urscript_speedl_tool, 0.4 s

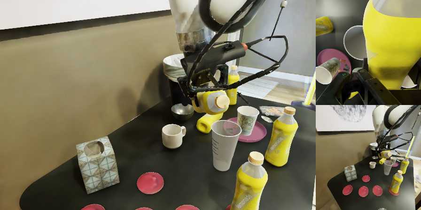R 134 270 540, 24 97 10, -96 25 -13, 60. Camera 564, -2 46 89, 100 5 0

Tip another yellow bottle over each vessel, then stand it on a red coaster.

speedl(in_tool([0.084, 0.082, 0.038, -0.08, 0.43, -0.20]), a=5)
rq_move(194)
